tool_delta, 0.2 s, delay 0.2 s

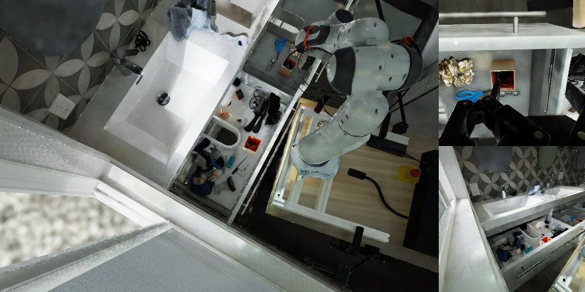R 418 1232 669, -8 100 1, -51 -3 -86, 88. Camera 1194, 0 98 21, 100 0 0

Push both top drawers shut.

R547545490502489501501
